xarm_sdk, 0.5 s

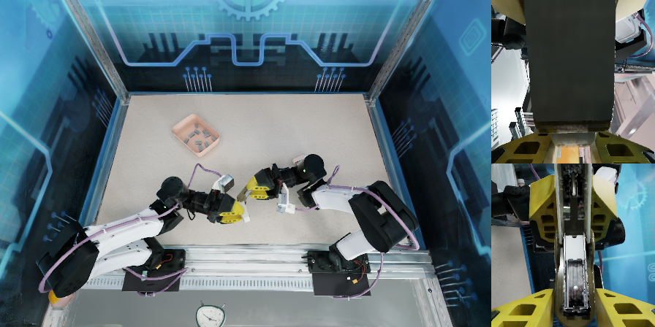R 158 -8 234, -34 94 6, 12 -2 99, 27. L 79 17 244, -29 -96 6, 12 2 99, 22. Camera -169 -1 944, 50 1 -86, 1 -100 0
right.set_servo_cartesian([158.1, -8.3, 234.0, 86.6, -6.3, -159.8])
right.set_gripper_position(245)
left.set_servo_cartesian([79.2, 17.4, 244.1, 86.8, 6.1, -17.0])
left.set_gripper_position(200)

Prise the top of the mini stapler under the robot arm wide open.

right.set_servo_cartesian([156.3, -8.9, 234.4, 86.8, -5.0, -159.3])
right.set_gripper_position(0)
left.set_servo_cartesian([77.6, 17.3, 240.2, 87.6, 7.6, -17.7])
left.set_gripper_position(385)
